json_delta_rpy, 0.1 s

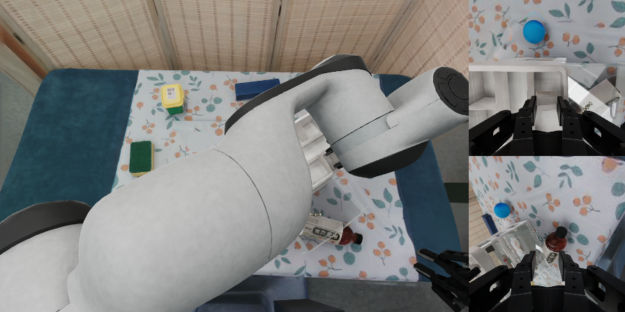R 178 -463 172, 58 47 -66, -76 4 -64, 30. L 416 -283 245, 16 10 -98, -85 -49 -19, 26. Camera 166 -37 845, 40 -1 -91, -4 -100 -1

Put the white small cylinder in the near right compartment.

{"left": {"position": {"x": 0.1, "y": -0.5, "z": 0.0}, "grip": 0.00}}
